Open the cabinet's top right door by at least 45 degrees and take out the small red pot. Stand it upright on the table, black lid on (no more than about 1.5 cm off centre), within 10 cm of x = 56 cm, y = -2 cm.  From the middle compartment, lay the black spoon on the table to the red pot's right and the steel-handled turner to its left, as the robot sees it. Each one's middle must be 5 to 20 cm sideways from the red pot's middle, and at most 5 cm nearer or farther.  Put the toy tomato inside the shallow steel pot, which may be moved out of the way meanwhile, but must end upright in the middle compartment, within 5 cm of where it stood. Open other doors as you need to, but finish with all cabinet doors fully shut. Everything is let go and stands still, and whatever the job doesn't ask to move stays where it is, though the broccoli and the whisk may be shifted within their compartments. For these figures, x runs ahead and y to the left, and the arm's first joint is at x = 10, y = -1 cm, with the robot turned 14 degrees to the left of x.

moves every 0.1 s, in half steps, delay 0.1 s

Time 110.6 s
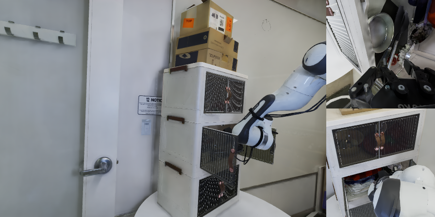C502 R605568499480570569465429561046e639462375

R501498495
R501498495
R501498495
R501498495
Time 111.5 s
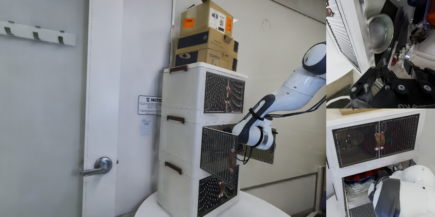C502 R604568499479570569465429561046e639462375

R504500495
R499500494
R497500495
R497500495
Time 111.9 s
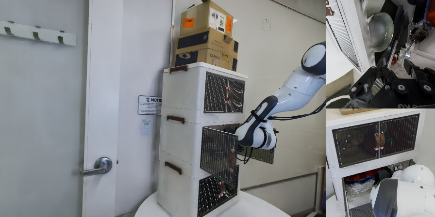C502 R605568499480570568465430562046e638462375

hold
hold
hold
hold
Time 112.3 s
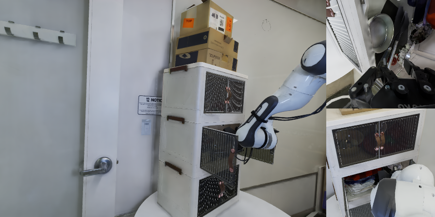C502 R605568499480570568465430562046e638461374

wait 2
R502510511500506507500
R504520521498514513500
R504528530495522519500
R507534538495528522500
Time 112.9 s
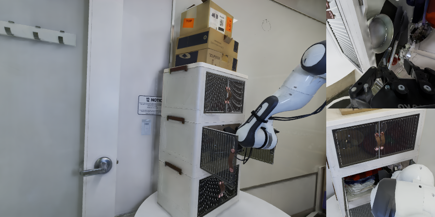C502 R605568499480571568469430564046e638461375

R505530539494528520500
R500526538492526517500
R499522533491524515500
R498518532489524513500
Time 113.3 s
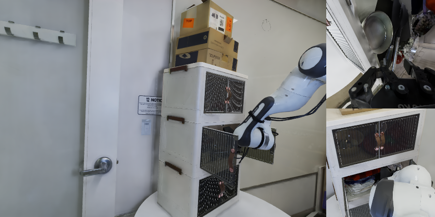C502 R607571501482573566483431571046e636463375

R499518529491524512500
R500518526491524512500
R498518524491524512500
R497518523489524513500
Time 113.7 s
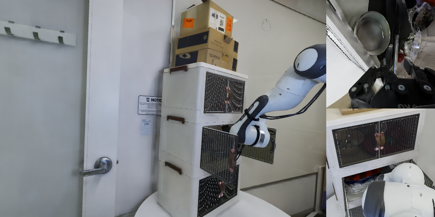C502 R607572502486576564495435576046e632464375

R494520525486520516500
R490522525484514519500
R486522527487506517500
R486522527492498517500
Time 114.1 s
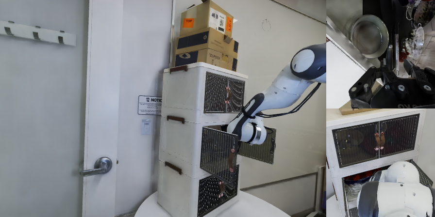C502 R607573503486580558506442581046e629464375

R483524527494494518500
R483526527494492518500
R482526528498488515500
R478526532501486513500
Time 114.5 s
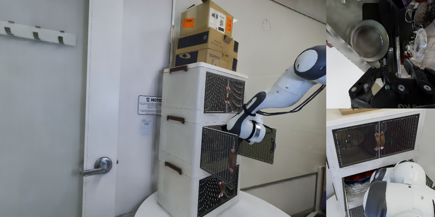C502 R605575504480582554509447584046e633465376

R481524530504488510500
R484524531504490507492
R483524529504490507492
R486520527503492505494
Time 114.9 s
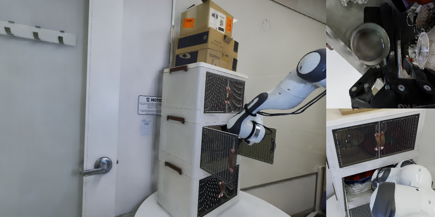C502 R603577505475582552507448585041e636468377

R487520529505492504496
R488524526505490504500
R487526524505492504490
R490528525503494505495
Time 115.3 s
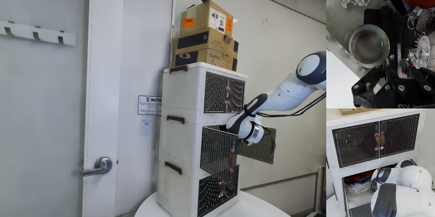C502 R601577506474582551505448585033e637470378

R493526523503496505495
R495528519502496503500
R496528516502496503500
R498528515
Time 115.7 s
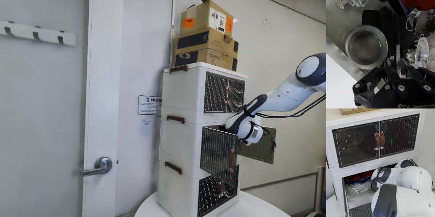C502 R600577507473581551504448585028e637471378

R497528514502496503472
R497528514502496503472
R499528510500498504475
R498534504499498503485
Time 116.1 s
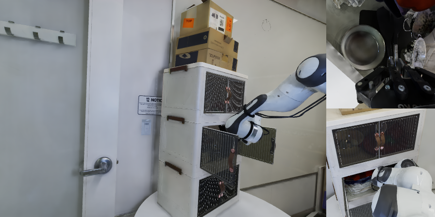C502 R600576509472580553504446584010e637472378

R498540497497498502495
R501540495
R505526501
R506522499
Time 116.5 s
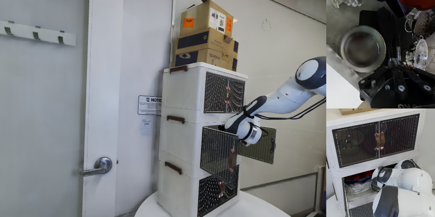C502 R599578509471580552503447584000e637474379

R507520496
R506520494
R505520492
R505518492
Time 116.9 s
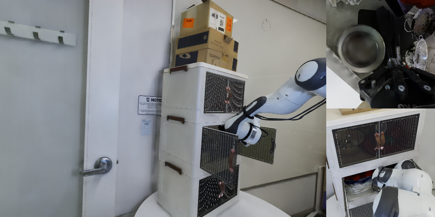C502 R599578510471580552503446584000e637475379

R506518491
R505518490
R505518490
R505518490
R505518490
R505518490
R505518490
R505518490
R505518490
R505518490
R505518490
R505518490
R505518490
R508510490502502499500
R510500489504504500500
R512492485511504495500
R516482483516504495500
R515476479520500490500
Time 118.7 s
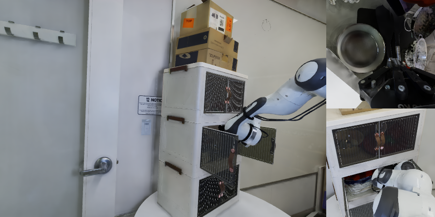C502 R600579510472579555504444583000e637476379

R518468480522498486500
R516458481524494485514
R516450481525494483500
R519446474522490479523
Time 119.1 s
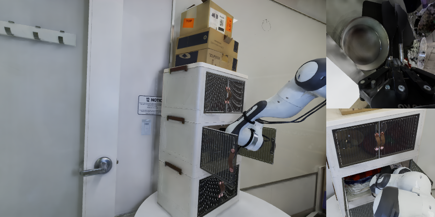C502 R601579508475574562500436577006e637475379

R522442468522486475513
R527440464520484471531
R529442459518484468524
R525450464513490476521
